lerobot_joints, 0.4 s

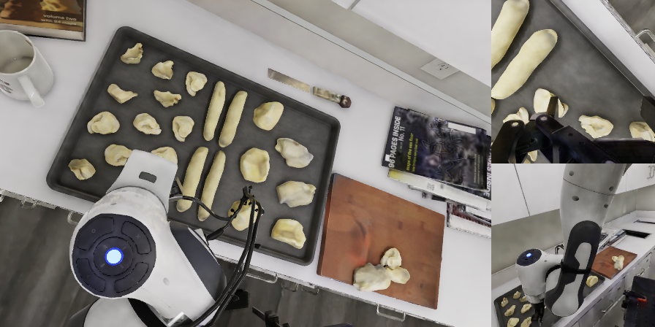R joints 42 20 -20 -137 -14 166 13, 514 189 91, 24 -9 -97, -36 92 -17, 85. Camera 449 200 724, 19 -32 -93, -7 -95 32
{"j1.pos": 42.4, "j2.pos": 20.0, "j3.pos": -20.3, "j4.pos": -137.0, "j5.pos": -14.2, "j6.pos": 166.1, "j7.pos": 13.4, "grip.pos": 97}

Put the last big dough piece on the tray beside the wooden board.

{"j1.pos": 40.3, "j2.pos": 14.8, "j3.pos": -23.4, "j4.pos": -144.6, "j5.pos": -11.7, "j6.pos": 168.6, "j7.pos": 18.1, "grip.pos": 97}
